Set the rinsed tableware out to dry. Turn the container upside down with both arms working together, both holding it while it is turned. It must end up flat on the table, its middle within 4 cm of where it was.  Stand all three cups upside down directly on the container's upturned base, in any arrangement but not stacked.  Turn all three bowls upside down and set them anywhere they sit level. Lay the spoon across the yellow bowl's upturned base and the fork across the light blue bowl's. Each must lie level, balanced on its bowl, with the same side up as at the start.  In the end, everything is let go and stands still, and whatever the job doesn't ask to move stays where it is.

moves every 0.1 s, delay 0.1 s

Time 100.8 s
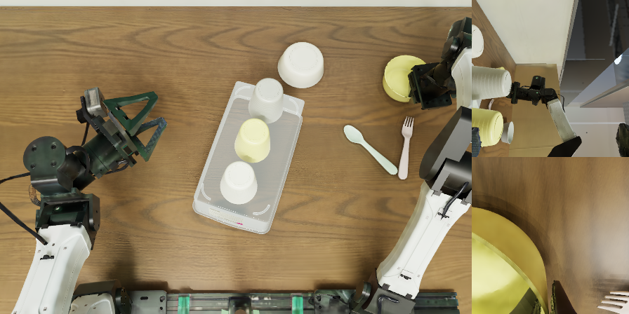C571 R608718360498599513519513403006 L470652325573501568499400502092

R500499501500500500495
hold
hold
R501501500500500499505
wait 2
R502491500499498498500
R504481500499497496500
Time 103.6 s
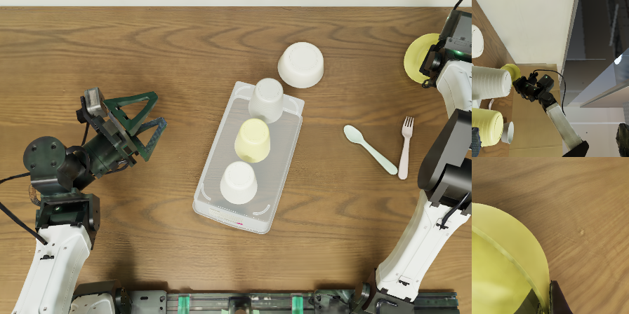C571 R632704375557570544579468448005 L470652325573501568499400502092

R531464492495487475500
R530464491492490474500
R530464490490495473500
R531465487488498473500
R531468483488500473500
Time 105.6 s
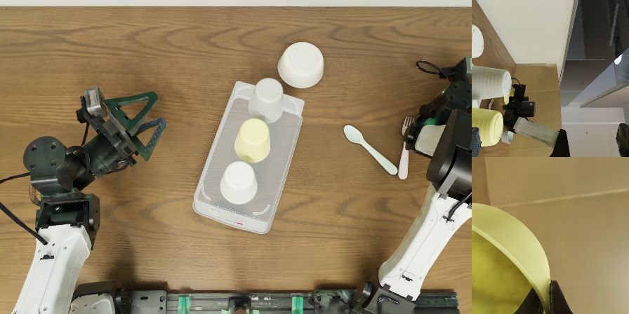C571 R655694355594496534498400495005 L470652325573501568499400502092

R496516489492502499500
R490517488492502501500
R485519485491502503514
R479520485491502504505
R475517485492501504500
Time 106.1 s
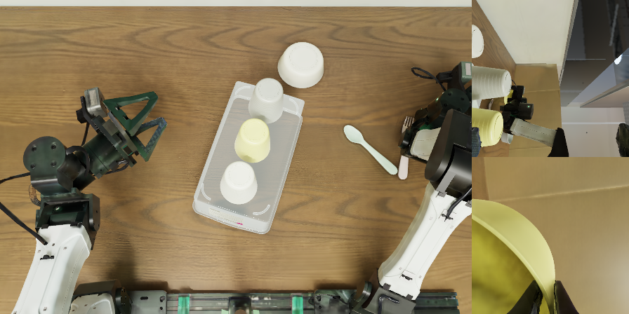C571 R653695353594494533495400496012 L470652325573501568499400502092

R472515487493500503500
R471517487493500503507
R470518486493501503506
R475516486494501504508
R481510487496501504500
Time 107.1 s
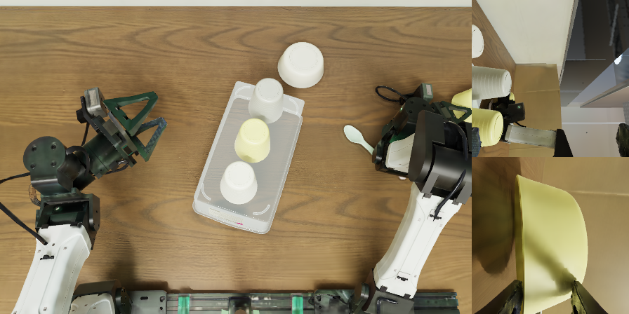C571 R637710346594514531508402518039 L470652325573501568499400502092

R517480507509501511515
R516475509512500507507
R516474512513500509514
R514479512509500511514
R513478513510499509507
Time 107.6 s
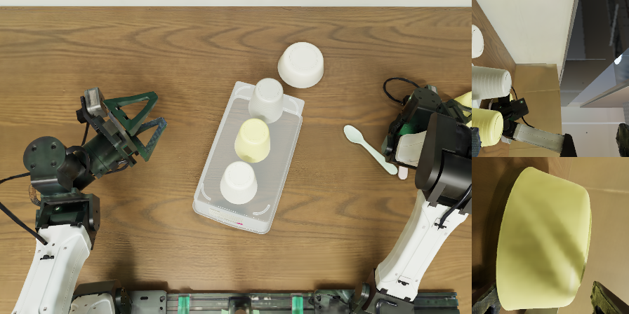C571 R640713346592529527523405523066 L470652325573501568499400502092

R511482511510499509507
R510482511508499509507
R510485510507499511500
R509486509508499508500
R507489509508499509500
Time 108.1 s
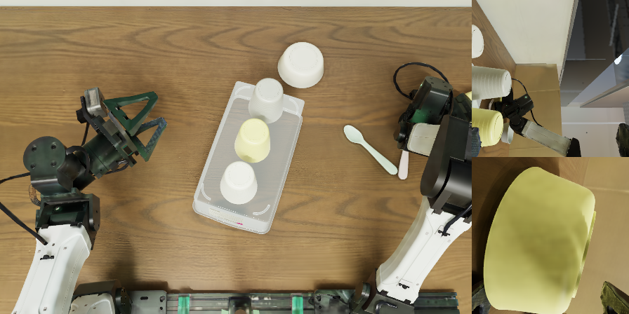C571 R641713346589538525533408522072 L470652325573501568499400502092

R505492508506498511500
R504492508506498509500
R504491508507497507500
R503491508506497505500
R503491508505497504500
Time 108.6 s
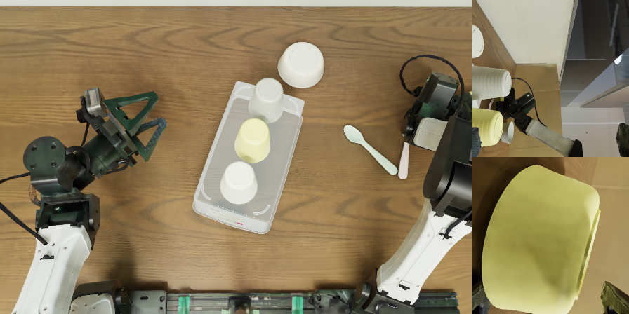C571 R642713346586544524540411521072 L470652325573501568499400502092

R503491508505497504500
R503491508505497504500
R502491507505497503500
R501491506504498501500
R501492504503499500500
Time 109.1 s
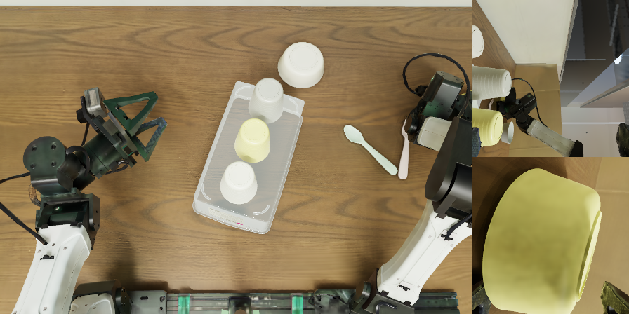C571 R643714347584547527543412520072 L470652325573501568499400502092

R501491503
R501492501
R502492500
R502492499
R502493499
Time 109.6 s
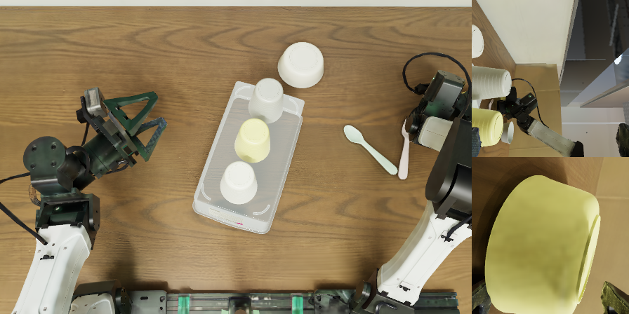C571 R642713349582548529544413519072 L470652325573501568499400502092

R502495499
R502497498
R502498498
R502498499
hold
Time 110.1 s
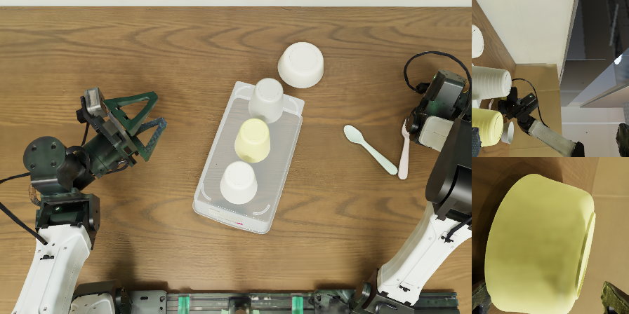C571 R643712348583547529544412519072 L470652325573501568499400502092

hold
hold
hold
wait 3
R486500495498500506500
R472499491496500511500
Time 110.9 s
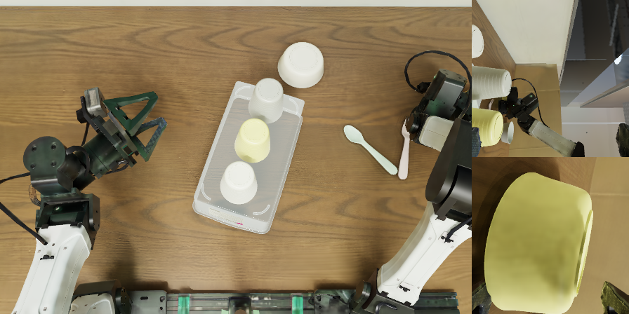C571 R643712348584548528544412519072 L470652325573501568499400502092

R468494491497500515500
R465490498501499517500
R473489503503501516495
R481489505505504514495
R485485504506507515490
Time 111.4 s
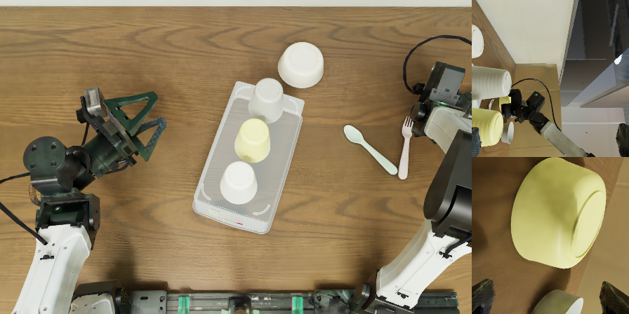C571 R634708342575563520558423525069 L470652325573501568499400502092

R486482500505509516490
R491479495506512518490
R498480490507515519490
R506487483507516520490
R512495477507517521490
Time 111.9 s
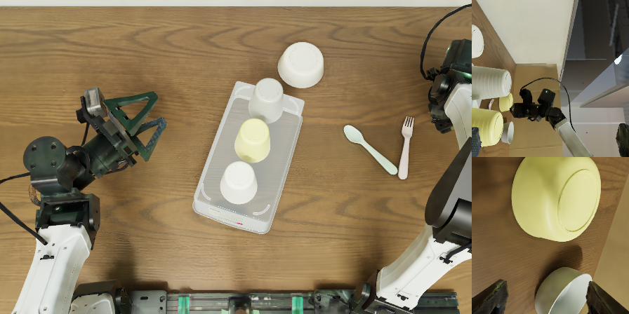C571 R632699339564576510575435515051 L470652325573501568499400502092

R512499475506517521490
R510500475505516522491
R509500477505515522495
R510502477505515522500
R509506477504515523500
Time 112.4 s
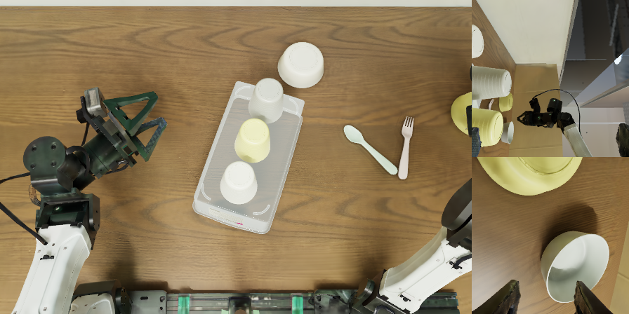C571 R640693326547588500588453493037 L470652325573501568499400502092

R508509478502514524500
R502517488501509519500
R500527491500508518500
R498531489499508519500
R499530490499508518500
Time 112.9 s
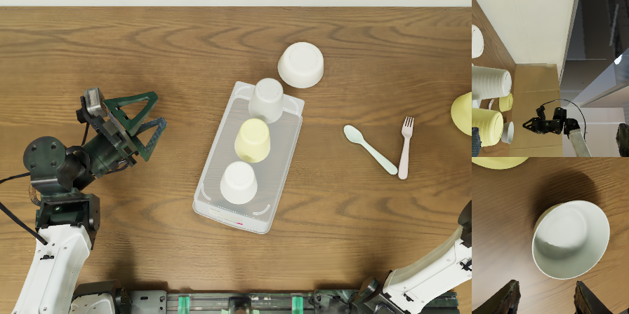C571 R646689317531595497592470475037 L470652325573501568499400502092

R499531492499506515500
R496531497499503512500
R492532500499501510500
R492532499498501510500
R493533497497501510500
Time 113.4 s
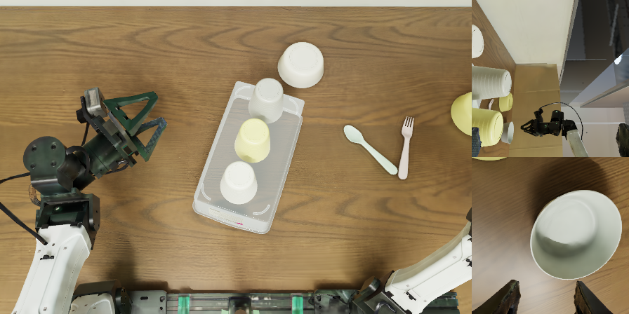C571 R649692315523597497592477469037 L470652325573501568499400502092

R492536494496501510500
R492537495497501510500
R490535494496501510500
R488534494496500510500
R488532494496500510500
